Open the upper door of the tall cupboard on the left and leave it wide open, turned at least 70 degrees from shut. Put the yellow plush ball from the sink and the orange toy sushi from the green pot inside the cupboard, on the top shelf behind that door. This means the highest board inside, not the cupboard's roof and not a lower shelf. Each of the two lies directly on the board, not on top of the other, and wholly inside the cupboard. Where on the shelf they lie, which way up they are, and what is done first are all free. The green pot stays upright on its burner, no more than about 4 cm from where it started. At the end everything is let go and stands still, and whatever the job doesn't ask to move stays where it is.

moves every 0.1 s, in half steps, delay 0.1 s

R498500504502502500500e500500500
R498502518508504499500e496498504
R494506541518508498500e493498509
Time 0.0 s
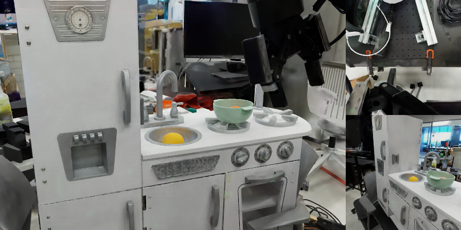C518 R547540380533594493423522440088e627459327

R489508570532514497500e487496513
R484510594544518497500e482494520
R476510613552520499500e479492526
R465506626559520502500e475492531
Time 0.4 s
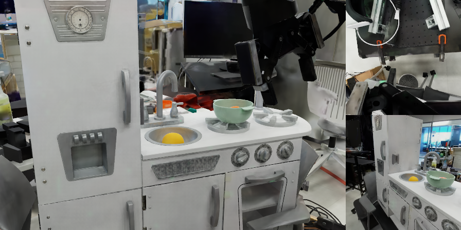C518 R545541393534594509419534451088e626459329

R454502634565520507500e471492533
R440496637570518513500e468492536
R426490634570516519500e466494538
R413488626569510525500e464494540
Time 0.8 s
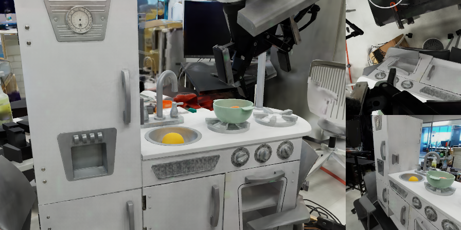C518 R538541414532587538414543473088e621458333

R397486615568504531500e462496542
R384486601562498536500e460496542
R376490581556492538500e458498543
R370494562547486541500e458500543
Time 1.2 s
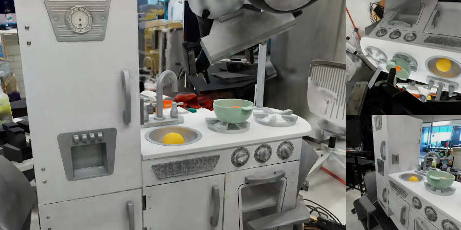C518 R525539429520574564408537486088e617457338

R366500542539482542500e460500540
R368506524531478543500e460502538
R372512509524476540500e462504538
R383518494516474537500e463504534
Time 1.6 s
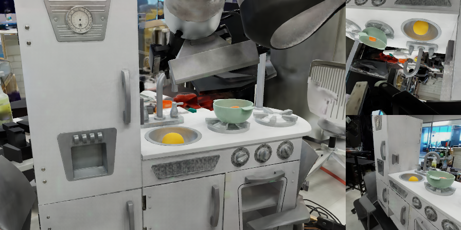C518 R505539435499561579404521482088e612457343

R394522485509474533500e467504532
R407522480505476530500e471504527
R423520480501480524500e474504525
R440516482500484518500e480504520
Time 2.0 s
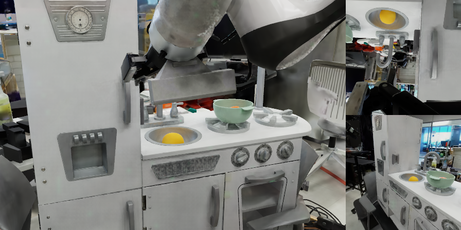C518 R491543432479555581405507471088e607458347

R457510488499488512500e486504516
R472502497499494508500e491502511
R482498502501496506500
R486494503
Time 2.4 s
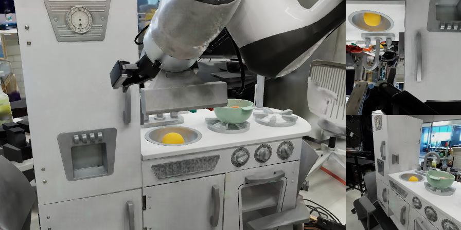C518 R486545429472554579406502466088e605458348

R488494505
R490494505
R490496505
R492496503
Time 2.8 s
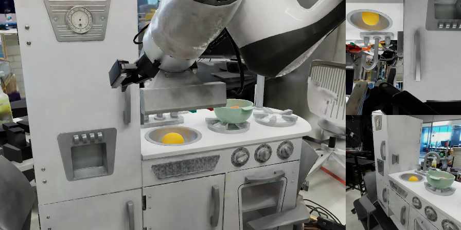C518 R485545430471553580406501465088e605458349

R494498503
R496500500
hold
hold
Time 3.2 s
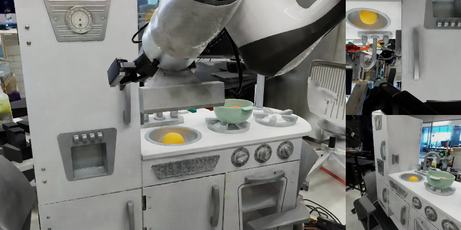C518 R484544430470553579406500465088e605458349

hold
hold
R491508527500500500481
R482518554498500500481
R472530577498500500484
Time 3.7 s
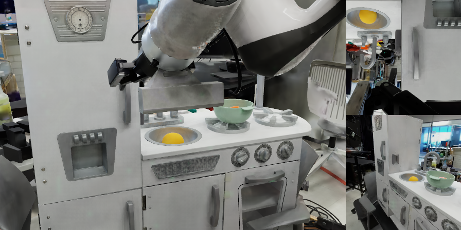C518 R484544431470553580407500465080e604459350

R473530569498502500494
R469534572498502500482
R465534574498500500482
R464532580498500500484
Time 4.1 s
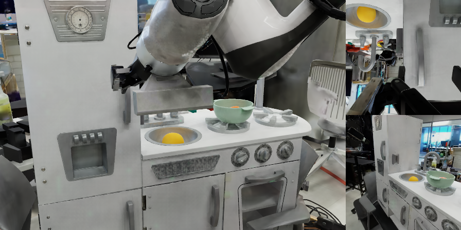C518 R480549443471553580406500465056e597461358

R471526567498500500495
R472528561
R473526551
R475524545
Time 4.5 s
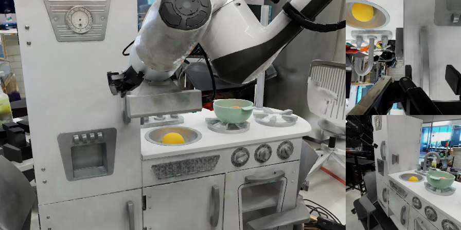C518 R477554453471553580406501466050e592464364

R478522540
R481518534
R487510526
R490508521
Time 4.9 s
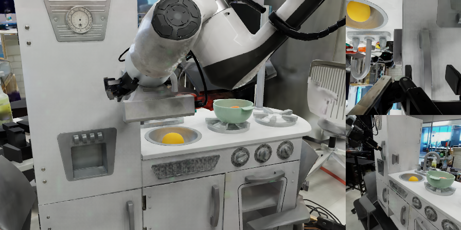C518 R474557458471553580406501465050e588467368

R492506519
R492506519
R492506519
R492508519
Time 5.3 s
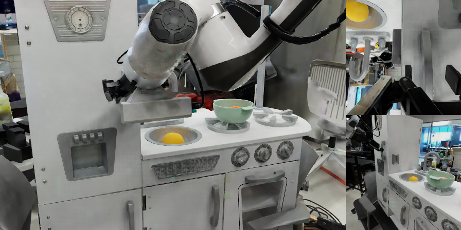C518 R473559460471553580406501465050e587468370

R494506517
R495504511
R497500506
R498498504
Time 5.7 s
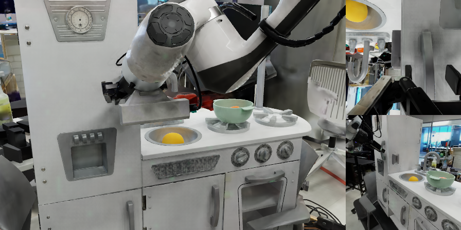C518 R473560461471553580406501465050e586469372

R500496504
R500496504
R500496502
hold
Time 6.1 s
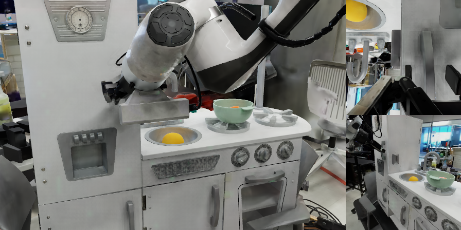C518 R473560462471553579406500465050e586469372

hold
hold
hold
hold
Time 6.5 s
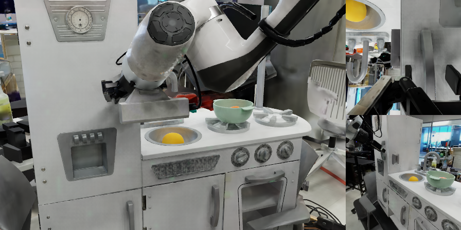C518 R472559462470553579406500465050e586469372

hold
hold
R502500500500500500460
R502500500500500500460
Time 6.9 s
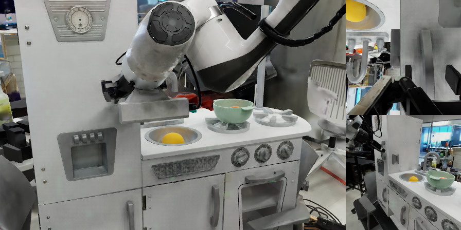C518 R472559462470554579406500465047e586469372

R502500500500500500460
R502500500500500500463
R502500500500500500473
R502500500500500500482
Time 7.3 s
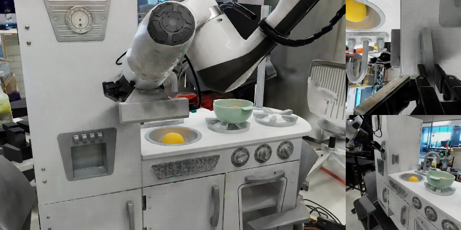C518 R473559462471553579406500465013e586469372

R500500498500500500486
R500500498500500500486
R500500498500500500486
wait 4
R505500471500504500490
R508500445500510500490
R507500417500514500490
R507500393500516500490
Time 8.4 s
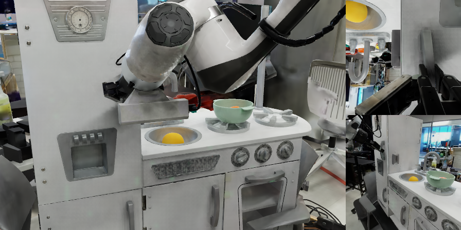C518 R473559460473553581405500469013e586469370

R503500377498516500490
R499500390498512500490
R491500390498510498490
R483500393498512498490
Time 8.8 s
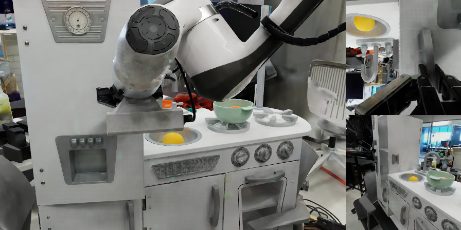C518 R474559446480552583403499477015e586467365

R482500401498510498490
R473498400498510500490
R466498401498512500490
R467498413498512498490
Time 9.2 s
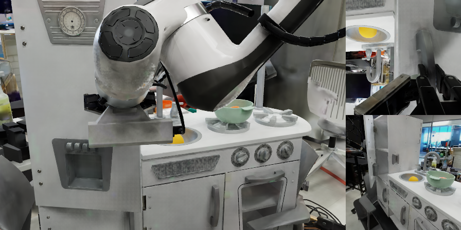C518 R471559434484552584402499482016e584467361

R461498418498516498490
R455498420498520498490
R456498428498518498490
R448498427500518500490
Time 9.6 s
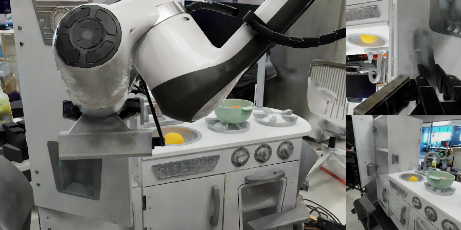C518 R465559421490553584401500489017e579470359

R440498426500520500490
R441498432498518500490
R431500433498520500490
R423500434498520498490
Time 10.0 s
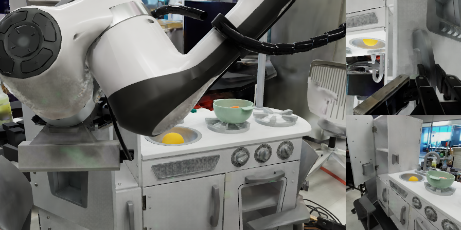C518 R458559412496552585400499496018e570475358

R428500441498518498490
R418500444496518498490
R412500447496520498490
R417500454496518496490
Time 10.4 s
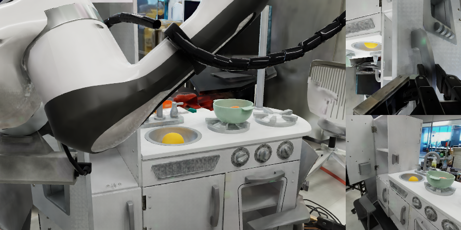C518 R449559405502552586400498503018e562483356

R415502461496512496490
R420502468496508496490
R437502476498506496490
R452502485497504494490
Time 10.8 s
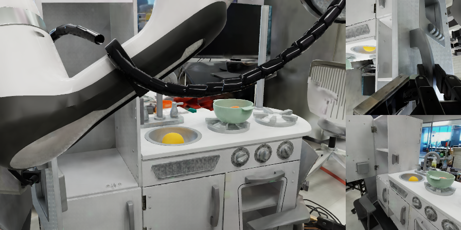C518 R439559400506553585400497508018e552495353

R463502492497502494520
R469502495499502494520
R478502498499502494520
R488502499499502494512
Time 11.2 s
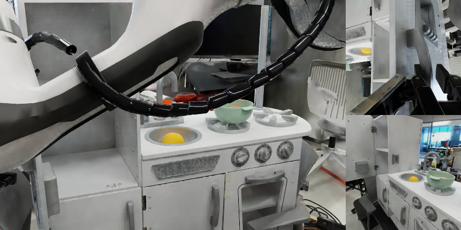C518 R433559399506554584401497510035e547502351

R507502469501500492500
R524500441501500492500
R536500422501500492500
R553496410501502492500
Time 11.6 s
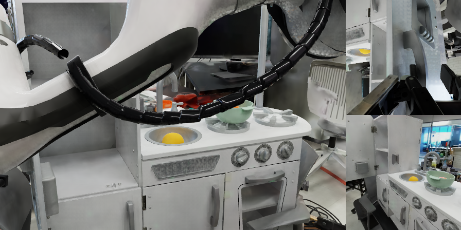C518 R432559394506553584400497509038e547503349

R567492409499502494500
R574488418499504494500
R591478448499494494506
R608470479499486494506
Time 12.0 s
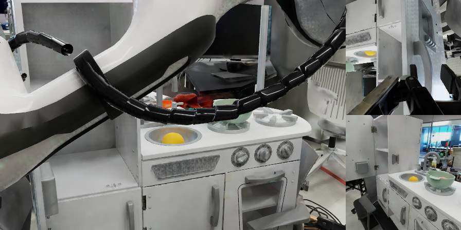C518 R436558383505553585400497508038e549498346

R613470500499482494506
R619468526499476494508
R623470541499474494507
R623474545499472494506
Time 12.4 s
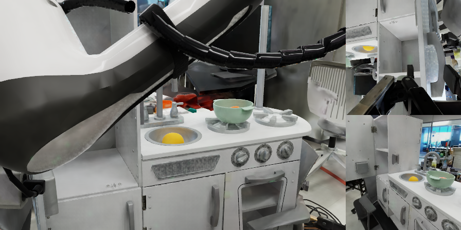C518 R445553382497553585400497498048e560484348

R626474547499470494508
R625472545501470494507
R619472542501470492505
R598478530503478492500
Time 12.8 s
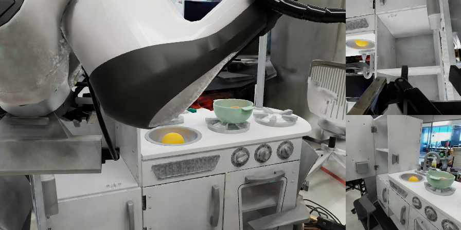C518 R456548389485554583401496485059e577469350

R585480527503480494507
R571482523503482494507
R561484522501482494506
R555484522501484494500
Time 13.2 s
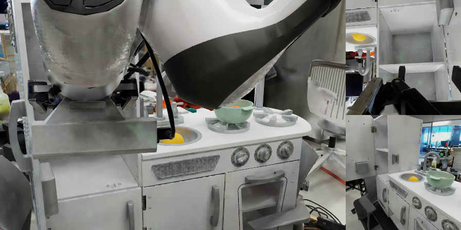C518 R465546392478553582403497475065e590462348

R548484521501486494500
R544486518504488496500
R538488516502490496500
R536490514502492496500
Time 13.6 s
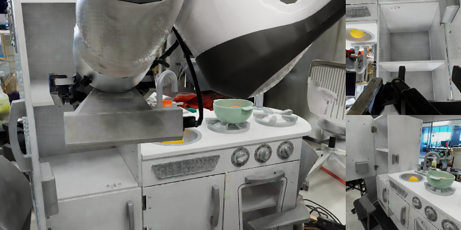C518 R469544395473553580405497470066e597460346

R534490515501492494500
R531490513502492496500
R525490511502494496500
R521492510502496496500
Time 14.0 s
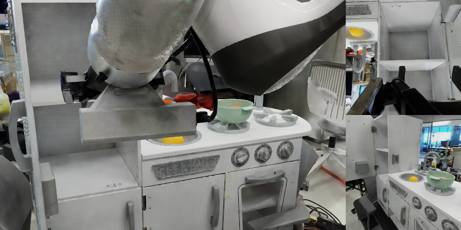C518 R472543396471553580406497467066e601459344

R519494506502496496500
R515496507502496496500
R515496507
R515496507
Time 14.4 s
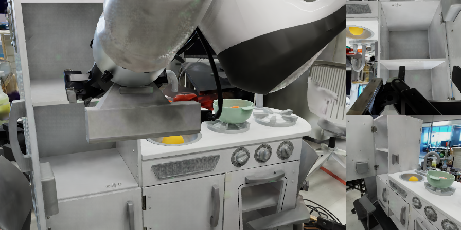C518 R473543396470553580406498466066e602459344

R513496505
R508496503
R506498499
R502500500
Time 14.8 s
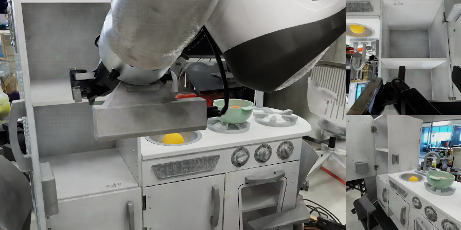C518 R474542397470552580406499465066e604458343

hold
hold
hold
R511510525494500497500
R524516552489500495500
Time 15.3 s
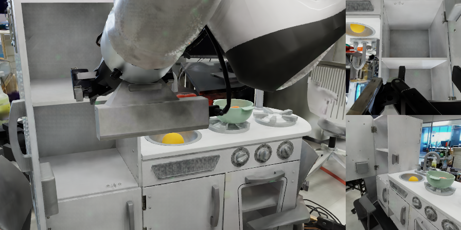C518 R475542397470553579407500464066e604458343

R538520574487500495500
R535516563490500497500
R538516560490500497500
R540516560489500495500
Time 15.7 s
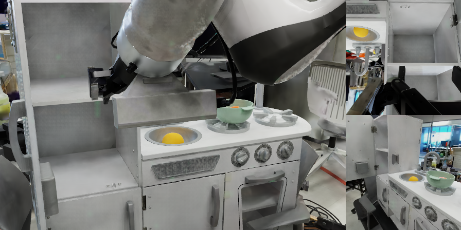C518 R479545409471558576407500464066e606458345

R543518568487500493500
R536514555489500495500
R536516559489500495505
R536518561489500495505
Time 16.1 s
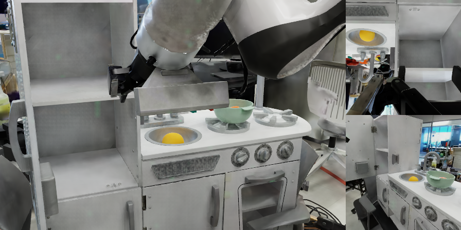C518 R485547419472563573407500464067e608458346

R542522570487500495500
R534518557489500495500
R534520559489500495500
R534522561489500495500
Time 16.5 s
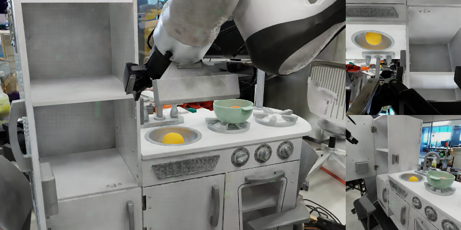C518 R491549429473567569407500463071e608458348

R537526568487498493500
R530524557489500495500
R529528561487500493500
R527532566487498493500
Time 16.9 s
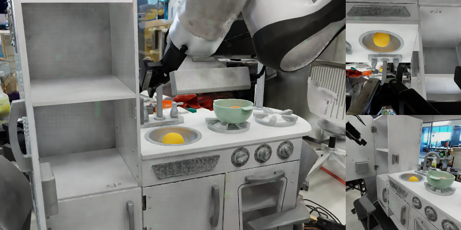C518 R497550438474570566407500463071e609458350

R528536574485498492500
R521534562487498493500
R517536567487500493500
R512538573487498493500
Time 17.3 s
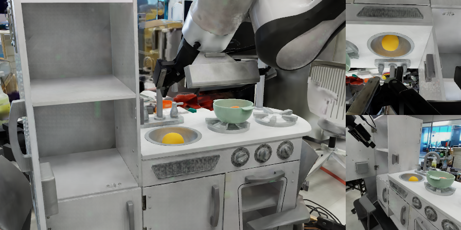C518 R504554449475575561407500462071e608458354

R513540585487498493500
R506536574489498495500
R500544576489500493506
R496550579487498493506
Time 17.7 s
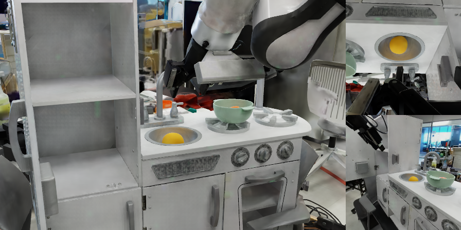C518 R508557459477579557408500462072e606459359

R495554587487498493505
R492548573489498493500
R488554576489498493500
R482560578487498493500
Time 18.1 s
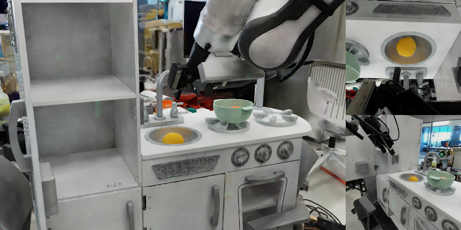C518 R511561468478582553408500462077e603461365

R479566585485498493500
R477560571487498493500
R471568569487498493500
R465572570485498492500
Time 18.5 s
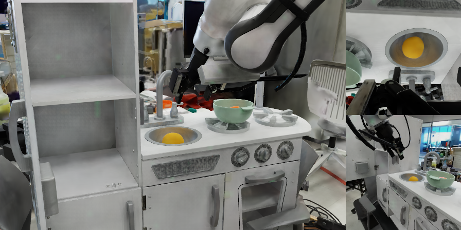C518 R511567479479585549408500461077e599465373

R463576572483500490500
R464570562485500492500
R463568554485500492504
R465564546485500493500
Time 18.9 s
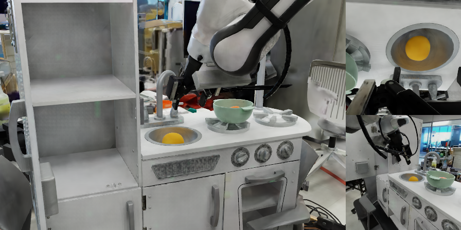C518 R509574490481587544408500460078e594471383

R466558538485500493500
R467552532487500493500
R470548525487500493500
R474544519489500495500
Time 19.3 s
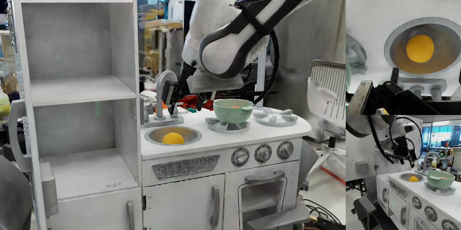C518 R507579494482589542409500460081e591475389

R476542517489500495500
R479540512489500495500
R479540510489500495500
R479540510489500495500
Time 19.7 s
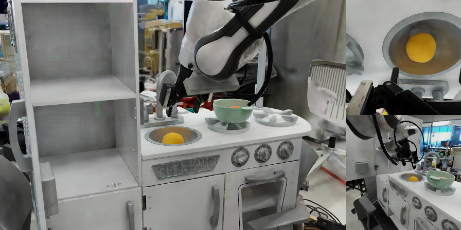C518 R506581498482590540409500459081e590478392

R481536506489502495500
R482534502489502495500
R484530498492500497500
R485528495492500497500
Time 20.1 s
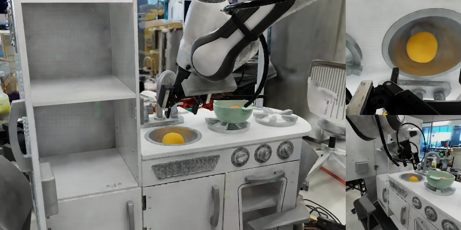C518 R505582499483590540409501459081e589480394

R487526493492500497500
R487526493492502497500
R487522495494500497500
R492516497
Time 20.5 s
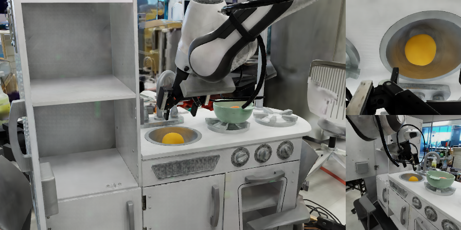C518 R504584499484591538409500459081e589481395

R496508500
hold
hold
R502496498
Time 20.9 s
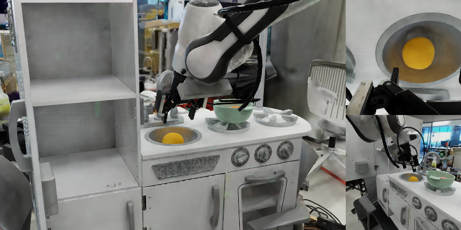C518 R503586499484592536409501459081e588483396

R502498498
R502498496
R504498498
R504498498
R504498498
R504498498
R502498496
R502498496
R502498496
R504498498
R504500498
R504500498
R504500498
R504500498
R499526510
R496554523
R491574533500500502500
R488568535
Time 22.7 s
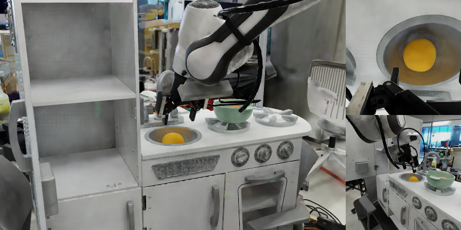C518 R504589499485592535409501459081e587484397

R480566544504498504500
R477558547506498503500
R475552547506498503500
R475548545506498503500
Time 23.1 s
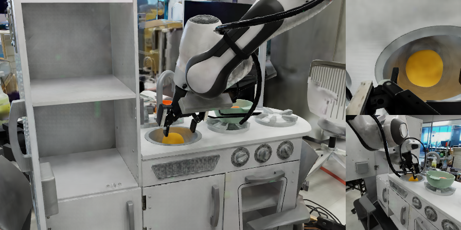C518 R504597500485593534408500460081e586488400

R474542543508498503500
R478532539508498503500
R480528536508498501500
R479526534506498501500
